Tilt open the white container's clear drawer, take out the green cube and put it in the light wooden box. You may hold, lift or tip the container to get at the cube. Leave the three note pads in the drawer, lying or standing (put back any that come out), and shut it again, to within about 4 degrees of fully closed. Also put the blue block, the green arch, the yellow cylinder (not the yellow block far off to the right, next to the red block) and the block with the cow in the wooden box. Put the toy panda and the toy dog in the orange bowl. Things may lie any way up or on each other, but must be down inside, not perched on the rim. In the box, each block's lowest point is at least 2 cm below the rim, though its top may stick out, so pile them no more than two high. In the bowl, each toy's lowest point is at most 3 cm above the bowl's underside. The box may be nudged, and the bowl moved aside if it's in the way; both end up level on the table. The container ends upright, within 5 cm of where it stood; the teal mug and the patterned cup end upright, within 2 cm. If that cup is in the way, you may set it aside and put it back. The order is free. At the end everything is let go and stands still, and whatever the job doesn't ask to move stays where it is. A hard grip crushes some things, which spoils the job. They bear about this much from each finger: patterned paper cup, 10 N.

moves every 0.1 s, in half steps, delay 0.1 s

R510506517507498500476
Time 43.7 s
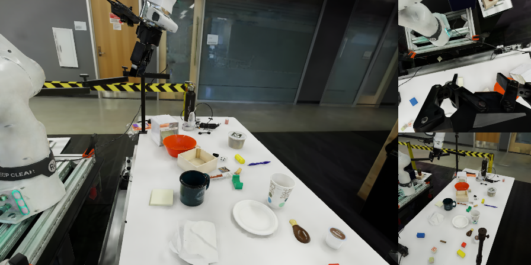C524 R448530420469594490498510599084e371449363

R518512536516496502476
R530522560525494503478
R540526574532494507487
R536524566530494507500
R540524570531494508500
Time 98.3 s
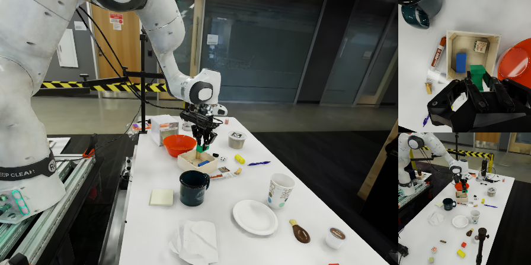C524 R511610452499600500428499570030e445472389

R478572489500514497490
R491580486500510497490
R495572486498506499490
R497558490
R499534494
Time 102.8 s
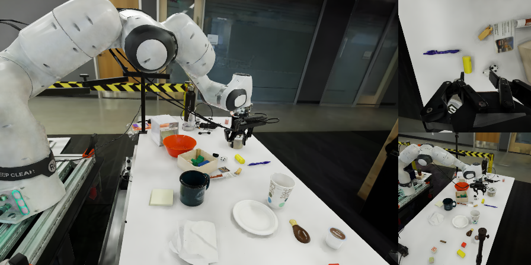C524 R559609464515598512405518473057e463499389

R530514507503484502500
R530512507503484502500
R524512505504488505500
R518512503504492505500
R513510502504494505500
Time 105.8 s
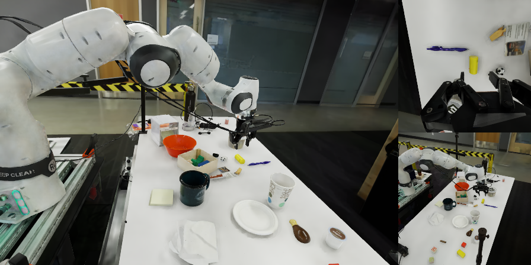C524 R564611465513598514408517466057e466507389

hold
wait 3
R505524504
R508546506
R510568510
R515582516
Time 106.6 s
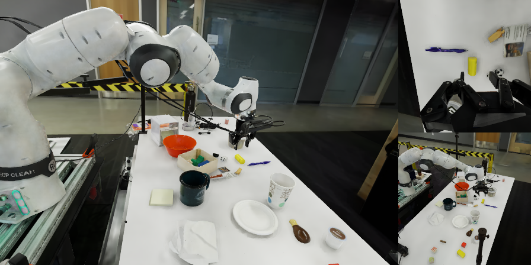C524 R563614464512598513408515465057e466508389

R523584522
R531582525505500496500
R532570524504500495500
R533560522505500494500
R530542520505500494500
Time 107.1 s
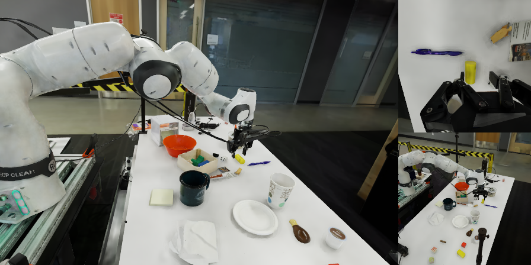C524 R563626465511599512407514465057e467516392

R528526516505500494500
R526516512504500495500
R523512509504500495500
R521514508504500495460
R517516508504500498460
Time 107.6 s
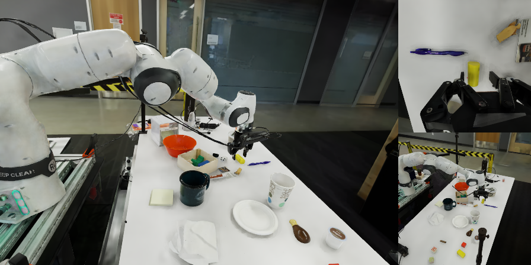C524 R564627466512599513408515465054e467521393

R517514508504500498460
R515508506502500497460
R512500507502502497463
R508494506501500498471
R505494504501500498472
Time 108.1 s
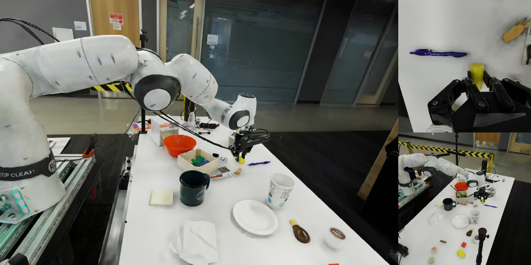C524 R566630467513598514408517465028e467524394

R502494501501500498472
R500494500
R500496500
R500496497
R498498496
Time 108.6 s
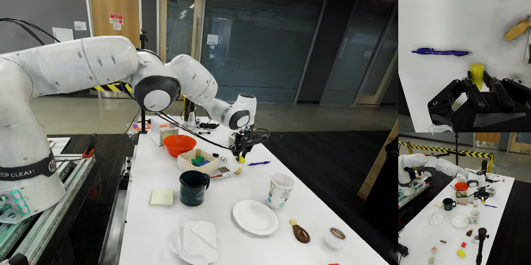C524 R566629468513598514408517465028e466524394

R496474492
R493452490
R486422485
R480398480
R474398478
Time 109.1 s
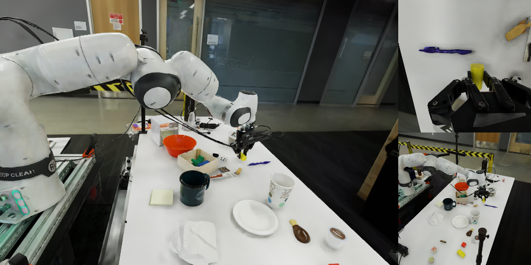C524 R568624468514598516408519465028e467521393

R471408476496502505490
R466442475495502506490
R465470477494504508490
R467490481494504508490
R470498483494504508490
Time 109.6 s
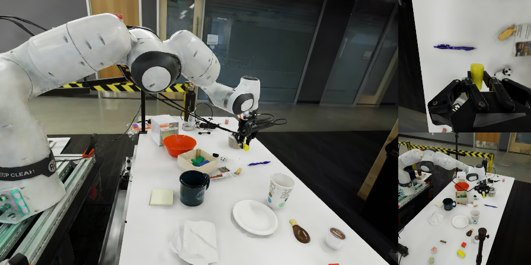C524 R567610467516597516409521464028e466510390

R475500484495504506490
R479496485495506506490
R482492487496504505490
R488492489
R493494492
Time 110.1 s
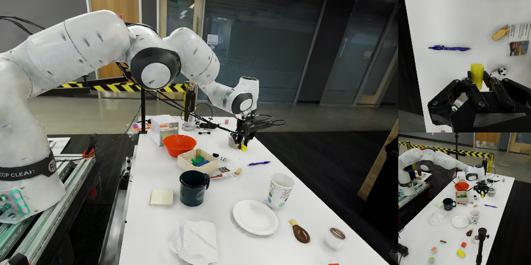C524 R565611465513598515408518465028e466508389

R498498496
hold
R502504501
R502504504
R504502505
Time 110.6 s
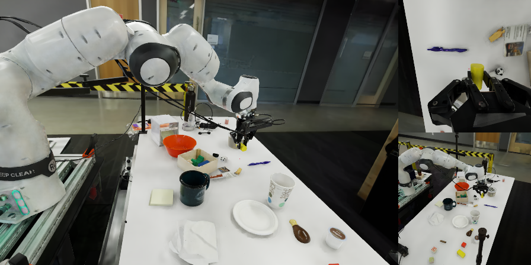C524 R564610464513598514408517465028e466506388

R504502505
R504502505
R504502505
R504502505
R504502505
R505500504
R506500502
R506500502
R506500502
R505502504
R503502502
R502504504
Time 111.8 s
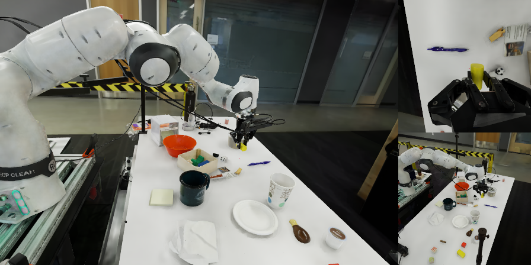C524 R564610465513598514408517465028e466506389

R503504502
R503504502
R502504501
hold
hold
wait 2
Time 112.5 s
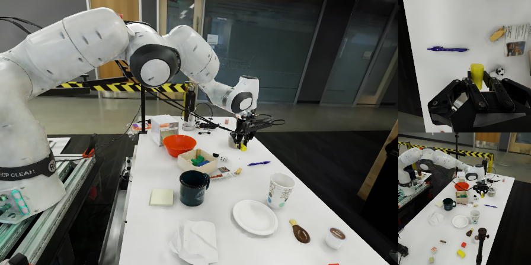C524 R564610465513598514408517465028e465506389

hold
R485496496500510500490
R472492491500520500490
R447490481499536502490
R427484468498546503490
R409474458496554502490
R401468449496556502490
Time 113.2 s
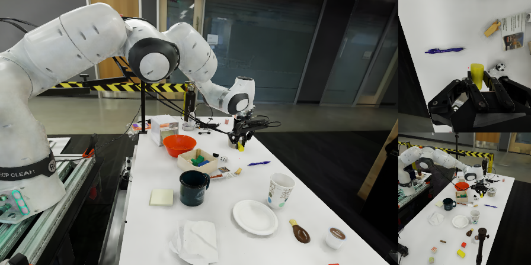C524 R561611466515598515404518480028e464503389

R393468443493558502490
R390470441493558502490
R388472439495560504490
R388476439496560502490
R389478438496560502490
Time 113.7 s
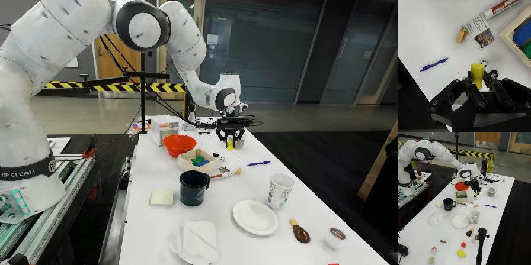C524 R547609462519598508402517513028e457488390

R391482439496558502490
R391484442497558500490
R392486445497558500490
R392490445497560500490
R392492445497560500490
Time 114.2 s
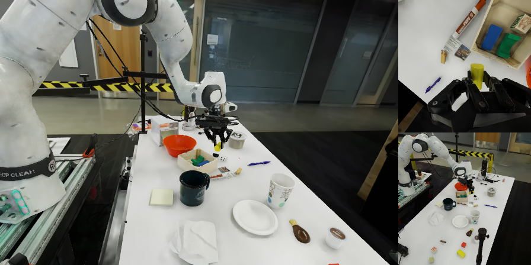C524 R531609455519598500414517549028e447477393

R395500447497558500490
R399508448497554500490
R421530456498540499490
R441548462498528499490
R461552469498516499490
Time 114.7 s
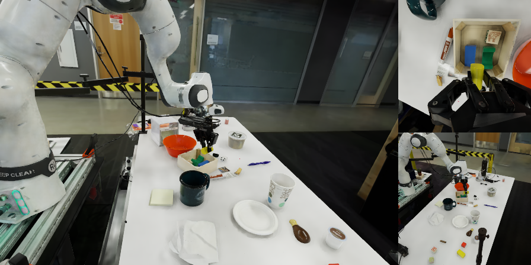C524 R518613450518598494432516571028e441472396

R475550474498510499490
R484536481
R481532479
R481532479496502502490
R481532479496502502490
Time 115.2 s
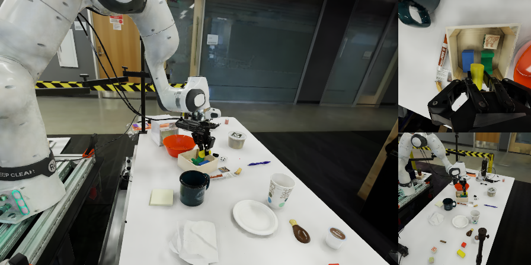C524 R517615450519598495434516574028e441473397

R481532479496502502514
R481532479496502502513
R481532479496502502513
R481528481496502502507
R487514488
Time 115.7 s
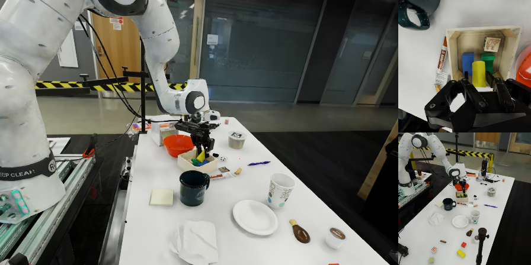C524 R515620448518598494434517573041e442474397

R493498492
R498488496
R500486497
R498486499
R497488500
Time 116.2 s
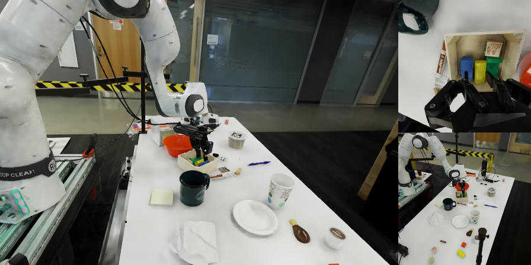C524 R515621447518598493435517574041e443475398

R496490499
R499466502500498503514
R505442504502496504514
R530436513504486511511
R550438520509478519500
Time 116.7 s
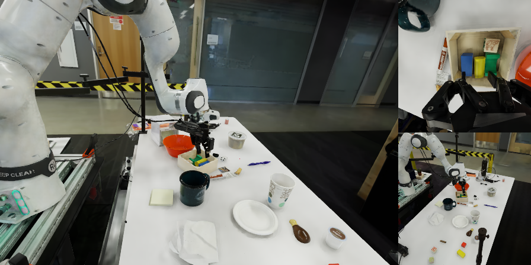C524 R516614449518598495434516573055e443473394

R553456522509478522500
R568478533512474524500
R575494543515468526500
R563510546514472525500
R572524554517472528500
